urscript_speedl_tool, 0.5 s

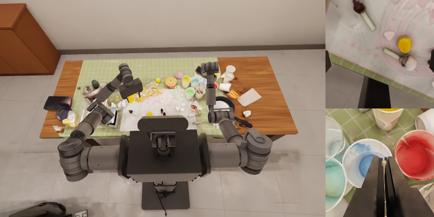R 336 1083 852, 32 86 39, 78 -1 -63, 1. L -222 1032 640, 2 100 -5, 88 0 48, 79. Camera 1255, -1 88 47, 100 2 0

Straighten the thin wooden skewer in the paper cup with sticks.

speedl(in_tool([-0.018, 0.010, -0.018, -0.07, 0.25, 0.11]), a=5) # right
rq_move(255) # right
speedl(in_tool([0.000, 0.000, 0.000, 0.00, 0.00, 0.00]), a=5) # left
rq_move(0) # left
